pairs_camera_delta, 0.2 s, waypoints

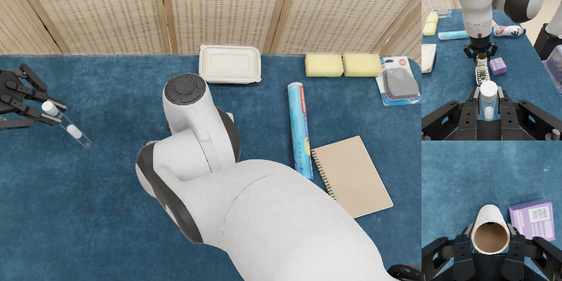R -36 36 821, 2 37 93, -2 93 -37, 43. L -304 -54 611, 74 34 57, -15 92 -36, 21. Camera 862, 1 -36 -93

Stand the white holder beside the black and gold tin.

R: position x=-13 y=-4 z=+5 rotation rx=-0.2 ry=-1.5 rz=+1.7 grip=-40 | L: rotation rx=+0.0 ry=+0.1 rz=+0.1 grip=-21
